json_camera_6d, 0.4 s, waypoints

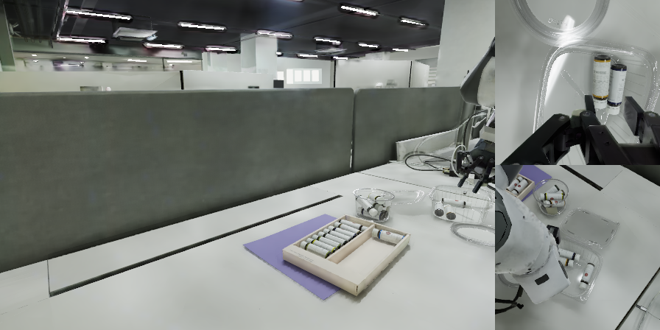R 648 62 843, -25 90 36, -84 -38 38, 31. Camera 376, -3 -97 -23
{"arm": {"position": [0.648, 0.062, 0.843], "rotation": [-0.481, 0.211, -0.851, -0.842, -0.383, 0.381], "gripper": 0.031}}

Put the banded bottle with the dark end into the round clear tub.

{"arm": {"position": [0.648, 0.064, 0.846], "rotation": [-0.480, 0.213, -0.851, -0.842, -0.386, 0.378], "gripper": 0.031}}
